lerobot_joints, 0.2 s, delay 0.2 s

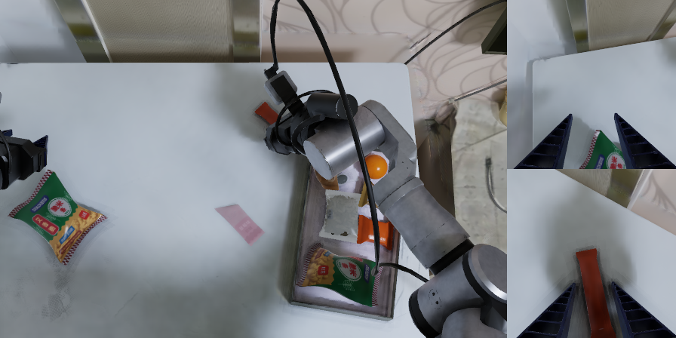R joints -61 -32 43 -63 -56 54 -92, 582 -83 11, 49 36 -80, 59 -81 0, 50. L joints -33 89 -29 -115 62 47 51, 492 324 169, 69 -12 -71, -17 -98 0, 57. Camera 133 -31 1027, 33 0 -94, 0 -100 0
{"right_j1.pos": -61.3, "right_j2.pos": -31.6, "right_j3.pos": 43.3, "right_j4.pos": -63.2, "right_j5.pos": -56.5, "right_j6.pos": 53.7, "right_j7.pos": -91.7, "right_grip.pos": 48, "left_j1.pos": -33.3, "left_j2.pos": 89.2, "left_j3.pos": -28.8, "left_j4.pos": -115.0, "left_j5.pos": 61.7, "left_j6.pos": 47.3, "left_j7.pos": 51.4, "left_grip.pos": 56}

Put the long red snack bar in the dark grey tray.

{"right_j1.pos": -61.5, "right_j2.pos": -31.2, "right_j3.pos": 43.3, "right_j4.pos": -62.3, "right_j5.pos": -56.7, "right_j6.pos": 53.5, "right_j7.pos": -92.1, "right_grip.pos": 44, "left_j1.pos": -33.3, "left_j2.pos": 89.2, "left_j3.pos": -28.8, "left_j4.pos": -115.0, "left_j5.pos": 61.7, "left_j6.pos": 47.3, "left_j7.pos": 51.4, "left_grip.pos": 55}
